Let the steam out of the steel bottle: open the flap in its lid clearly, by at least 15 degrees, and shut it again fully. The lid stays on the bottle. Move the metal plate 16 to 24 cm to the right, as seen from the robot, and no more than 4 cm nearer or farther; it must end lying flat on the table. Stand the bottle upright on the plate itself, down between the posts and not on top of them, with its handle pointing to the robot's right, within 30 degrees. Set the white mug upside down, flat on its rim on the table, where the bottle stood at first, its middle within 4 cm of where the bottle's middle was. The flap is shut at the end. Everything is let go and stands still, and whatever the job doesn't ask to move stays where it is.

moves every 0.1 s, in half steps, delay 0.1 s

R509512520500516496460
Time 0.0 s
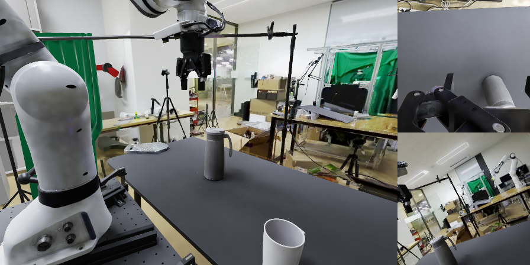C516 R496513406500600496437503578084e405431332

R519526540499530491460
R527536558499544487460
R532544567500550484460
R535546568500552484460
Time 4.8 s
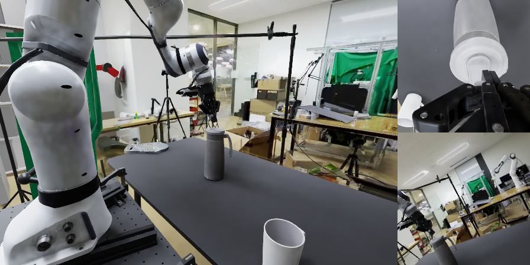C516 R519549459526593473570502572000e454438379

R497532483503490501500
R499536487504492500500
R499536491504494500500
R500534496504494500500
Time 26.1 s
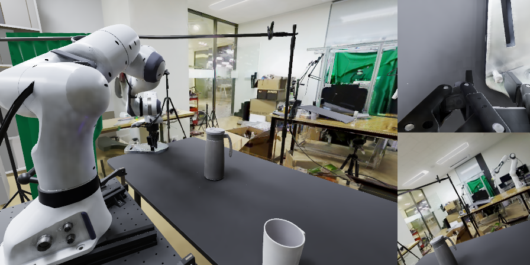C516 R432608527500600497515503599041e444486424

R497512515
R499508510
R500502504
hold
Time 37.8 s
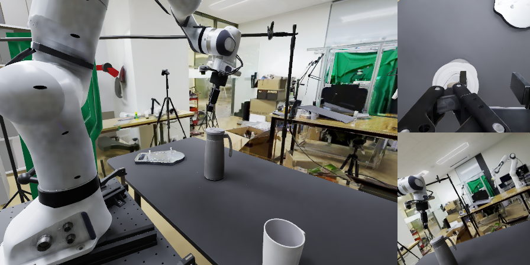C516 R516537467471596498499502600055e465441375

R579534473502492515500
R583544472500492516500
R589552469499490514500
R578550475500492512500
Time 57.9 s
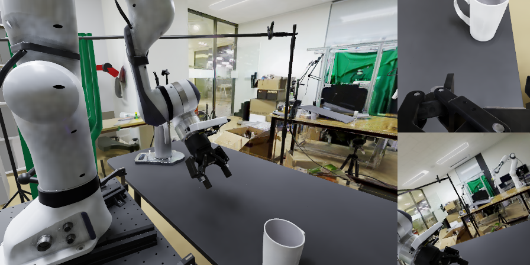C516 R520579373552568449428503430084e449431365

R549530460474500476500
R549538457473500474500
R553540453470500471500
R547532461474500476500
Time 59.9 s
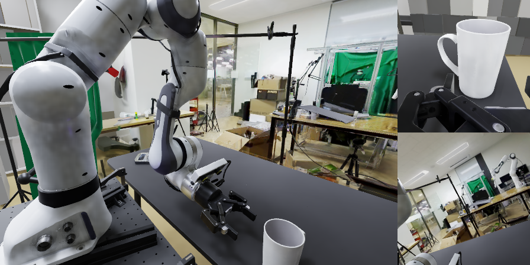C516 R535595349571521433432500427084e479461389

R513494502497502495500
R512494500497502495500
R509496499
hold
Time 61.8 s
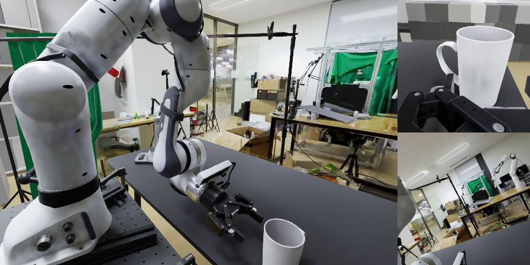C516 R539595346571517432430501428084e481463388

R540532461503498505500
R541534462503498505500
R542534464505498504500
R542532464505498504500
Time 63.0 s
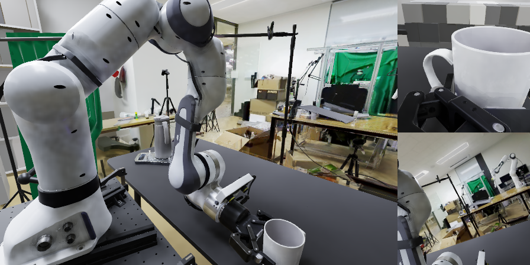C516 R552599333571516431430500428084e488469384

R505518497506496506460
R503516498505496504460
R503516498505498504460
R503516498505498504460
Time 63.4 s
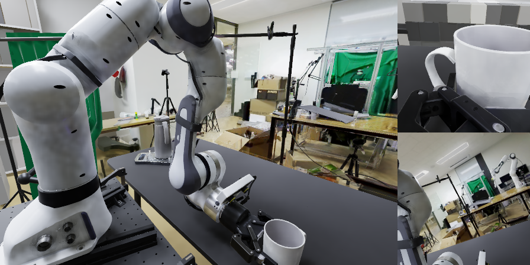C516 R552599333571516431430500428079e488469384

R503516498505498504460
R502516496505498504460
R499516498505498504490
R497516499
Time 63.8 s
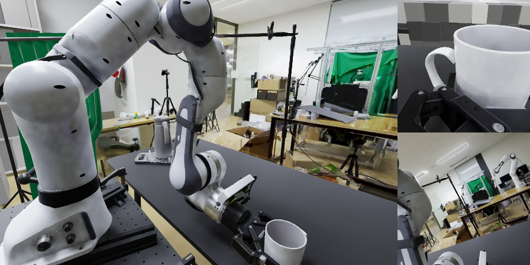C516 R553599333572516432431500427079e488469384

R497516499
R496516500
R496506500
R496496500
R496466500
R496436500
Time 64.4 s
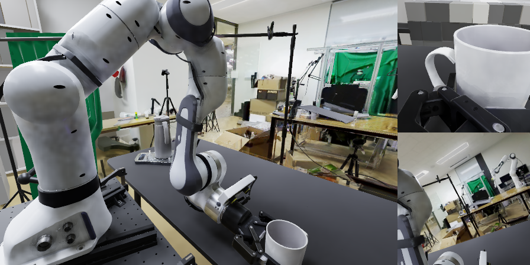C516 R553599332572517433432501427079e488467383

R494392501
R494348501
R494360501
R491388501
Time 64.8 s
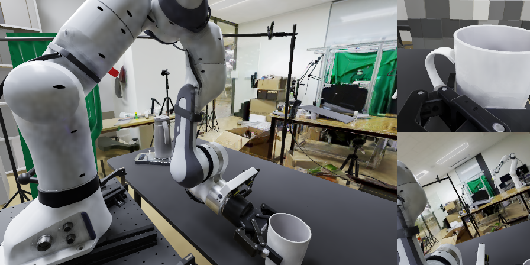C516 R554590333571520433431502427079e484460380

R487422501
R488448500493500500490
R491458501493500500490
R498464501492500498490
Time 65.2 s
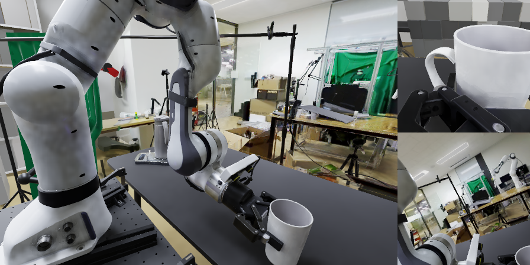C516 R553584332571521433431502428079e479453377

R501466502494500497490
R502474503
R501484502
R498494501
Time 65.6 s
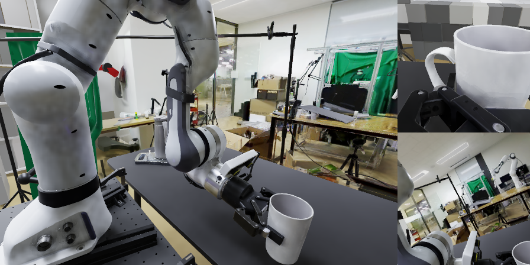C516 R553580333572519433432500427079e477451376

hold
hold
R502504499
R502504499
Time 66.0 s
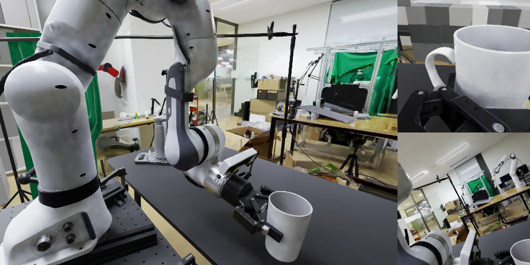C516 R552579333571519433431500427079e476450376

R503504498
R499494514511500512490
R494484529523498524490
R490470543533498534490
R485450546541500539490
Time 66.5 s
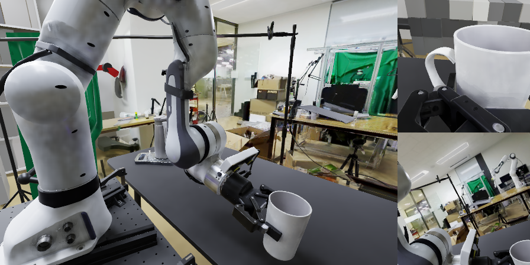C516 R552580336570529434432499427079e472446373

R480436546542500540490
R476430546543498542490
R470432559542498540490
R468438572540496537490
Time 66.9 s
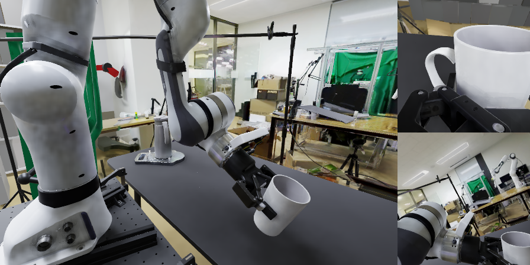C516 R551574343561552440431498428079e462436363

R473452564532496528490
R474456571531494526490
R472460574532494528490
R480468565527494523490
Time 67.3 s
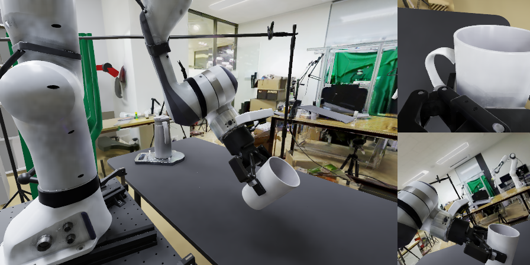C516 R545567354549572451431498428079e449430355

R481462571530494524490
R481462578532494528490
R485466569526494522490
R487464577529492522490
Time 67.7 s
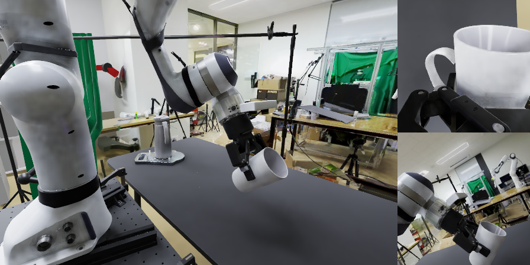C516 R541563364537585462431498428079e443428352

R485466585530492524490
R491472572527494519490
R495470579527494519490
R495470584529494522490
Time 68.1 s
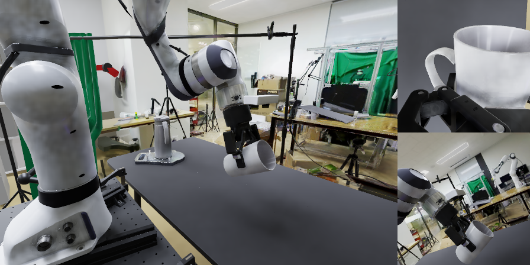C516 R537561373526593473432498427079e440427351

R501474566523496519490
R501474573524496521490
R500478579526496524490
R504482562520498518490
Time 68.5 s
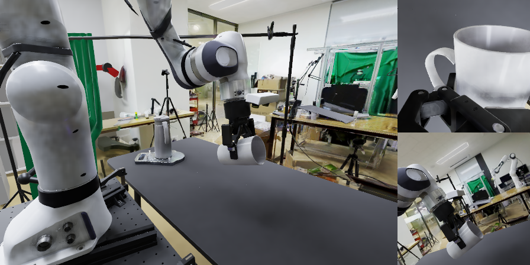C516 R533559386511599489433499426079e439427352

R508488569522498522490
R507498575524498525490
R513500562519498521490
R514508568520498523490
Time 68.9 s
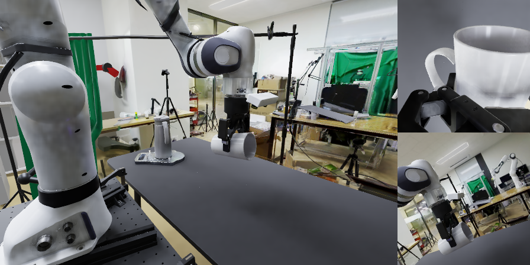C516 R529557395500600500434500425079e440427353

R512514576524498525490
R516514563519498521490
R517520569520498523490
R512524576522500526490
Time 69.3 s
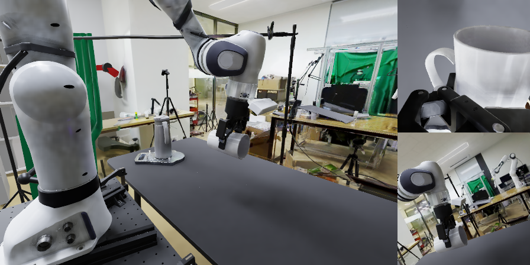C516 R525559405485598514434500424079e445429358

R514522568519500524490
R514530573520500526490
R513536578523498528490
R513532566520500523490
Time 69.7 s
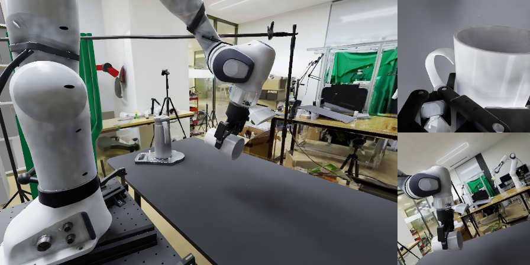C516 R523561415473593524435500424079e451432362

R514540568521500525490
R512544572523500528490
R514540564522500526490
R513546566523500528490
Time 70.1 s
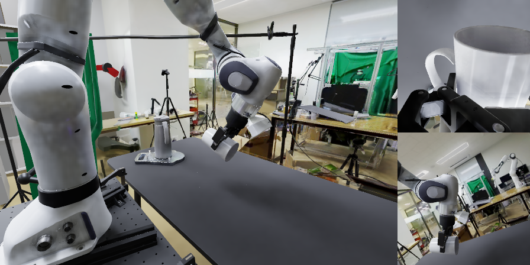C516 R519567426459584535436500424079e460437369

R512552572524500530490
R510548566521500527490
R510554568522500529490
R508556574525500532490
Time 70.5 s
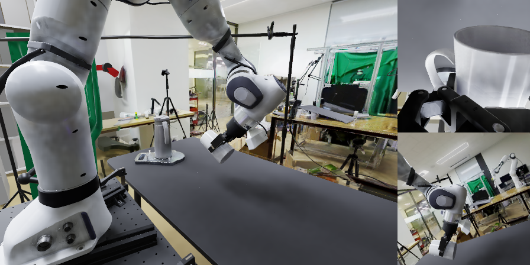C516 R517572435449575542436500423079e469443373

R510552568524502530490
R508558569525502532490
R506560570526502533490
R508554562524500530490
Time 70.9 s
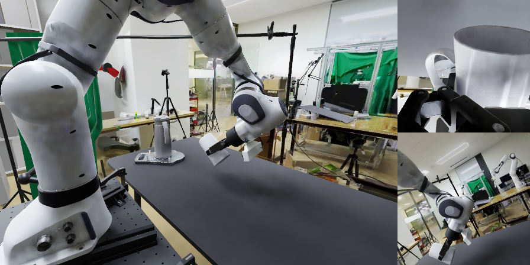C516 R514579446438560551437500423079e480455378

R508558565527500535490
R507562568531500537490e599640491
R511550554525502532490e583620484
R512552556527502535490
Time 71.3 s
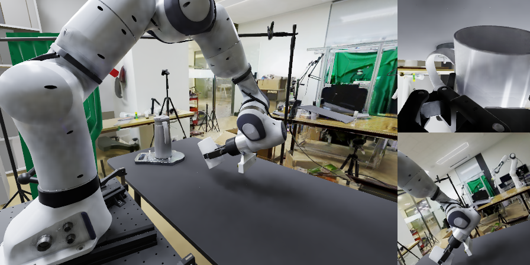C516 R511587455429544556438499422079e489468380

R510550561532504539490
R513548550525504532490
R515550533518504522490
R519544517510502513490
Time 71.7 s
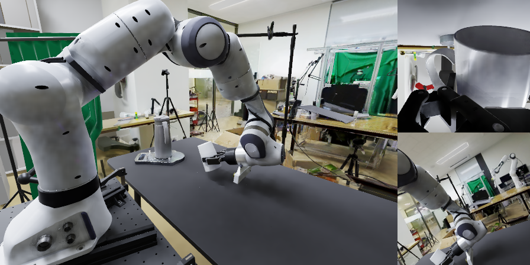C516 R510594461425528559438499422079e497482380

R519530510508502509490
R519520505507502508490e524550474
R516518504506502506490e522544471
R513524499504502507490
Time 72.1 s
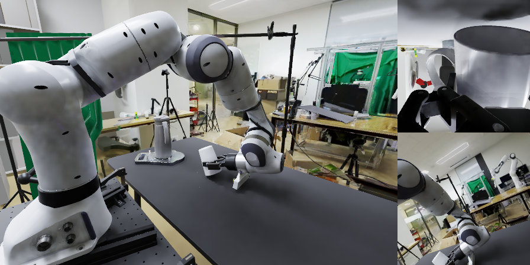C516 R511597463424525560438500422079e499490380

R514534496503504505490
R517544493499504503490
R518552492497502499490
R524564486493502495490
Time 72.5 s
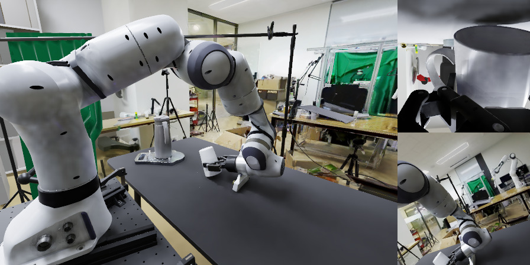C516 R511598462424523561437500422079e500492378

R531576482491502492490
R539580475487502489490e516548479
R543582470485502486490e516544477
R545582467483504487490
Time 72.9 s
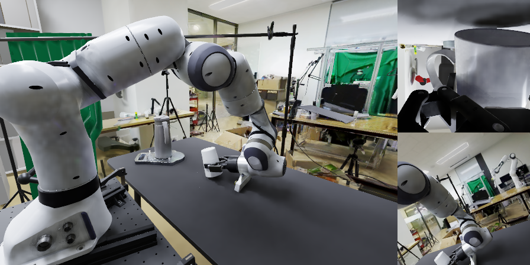C516 R514600461424526560439502421079e501493377

R544580468483506487490
R535570473486504492490
R532568475489504493490
R528566477489502493490
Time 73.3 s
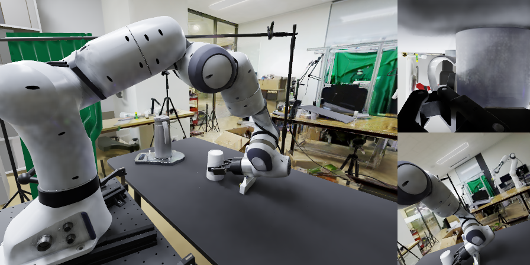C516 R517602459425530560438501422079e501493376

R528566477489502493490
R523566480490502494490
R519566482490504494490
R511552487492504493490e511526480
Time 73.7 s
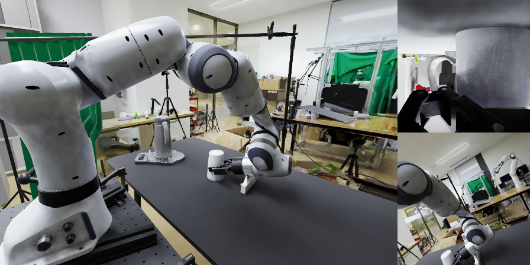C516 R518602459425530559438501421079e502493375

R505540493492504493490e510512478
R501528495494504497490
R500518496497506502490
R498514497497506502490
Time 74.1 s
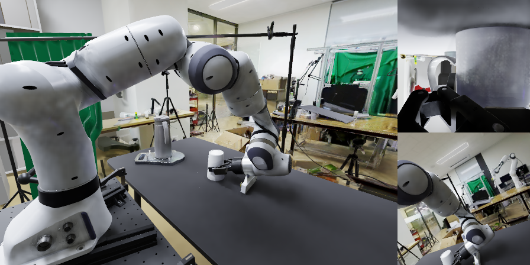C516 R517602459425531559438502421079e502493374

R498512497495504503490
R498512497495504503490
R500512496495504503490
R501512495495504503490
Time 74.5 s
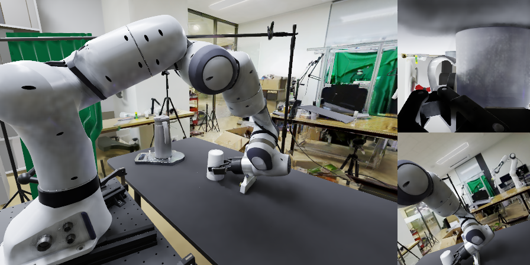C516 R517602459426531559438502421079e502493374

R500512493495504503490
R502512492495504503490
R502512492
R500510493
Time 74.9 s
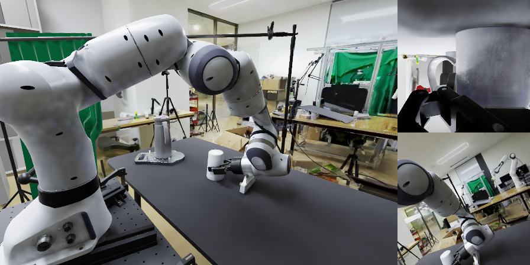C516 R517602459426531560437500422079e502493373

R501512495
R501512497
R501512497
R501512497
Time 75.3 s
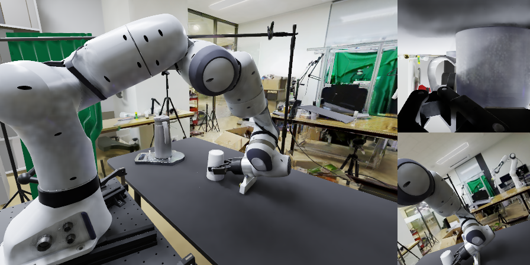C516 R517602459426530560437500423079e503493372

R501510497
R501510497
R501510497499500498514
R501510497499500498505
R501510497499500498505
R500504500
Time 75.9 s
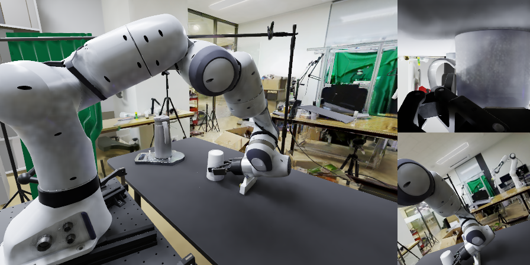C516 R517604458426532560437499423084e503493372

R501496502
R501496502
R501496502
R501496502
R501496502
R501496502
R518492487
R536488474
R551478461
R561470453
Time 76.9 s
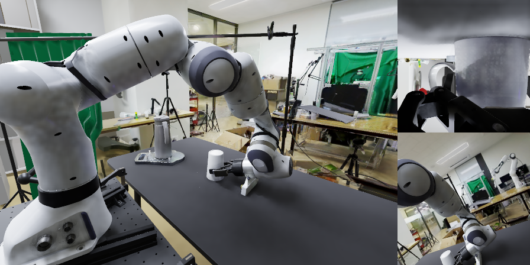C516 R520603456427532560436499423084e503494371

R561440450
R560416451
R556394453e502458460
R552378454497496502500e496444461
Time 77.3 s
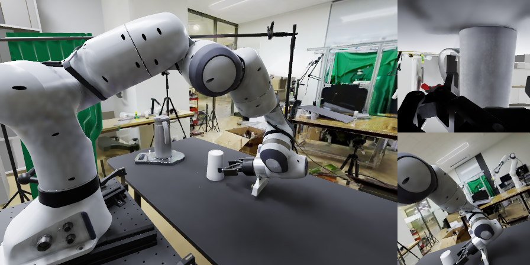C516 R529597450428531562435502424084e504493367

R535402468495496503500
R515432482495496503500
R499464494495496503500
R488482500495496503500
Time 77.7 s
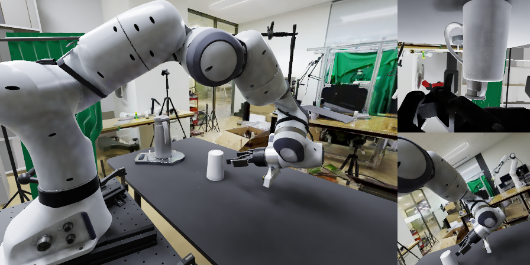C516 R536585445428531562436502423084e504488363

R487488501495496503500
R488488500495498503500
R490488499
R494490497
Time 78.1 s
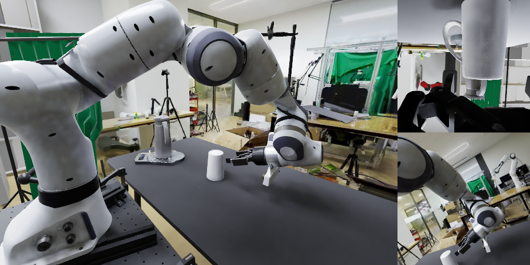C516 R535585445427531560437501423084e504488363

R497490495
R500492496
R500494496
R501496497
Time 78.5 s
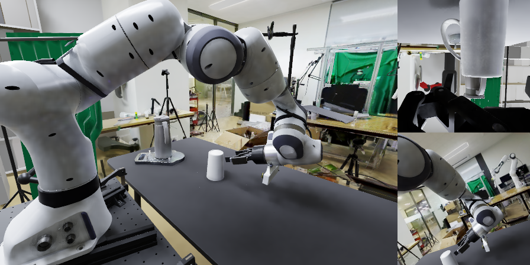C516 R534583445426532560437499422084e503487363

hold
hold
hold
hold
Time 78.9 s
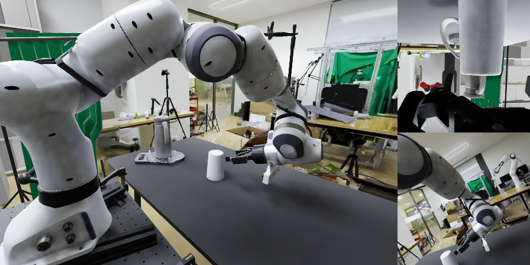C516 R534583444426532560437499423084e503486363

hold
hold
hold
hold
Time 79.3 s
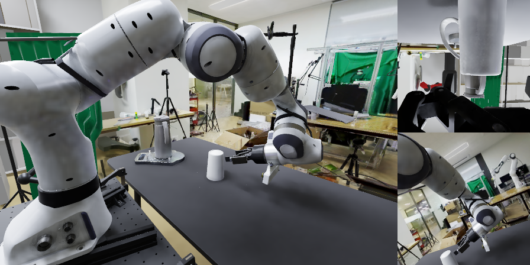C516 R534583444426532560437499423084e503486363

hold
hold
hold
hold
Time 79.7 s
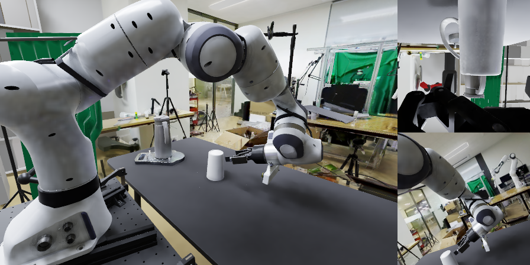C516 R534583444426532560437499423084e503486363

hold
hold
hold
hold
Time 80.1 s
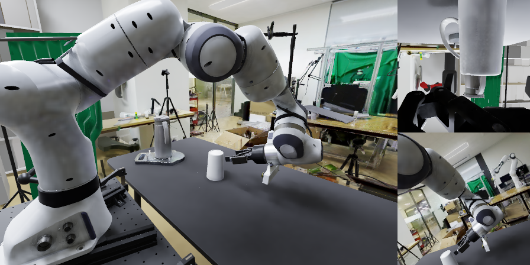C516 R534583445426532560437499423084e503486363

done
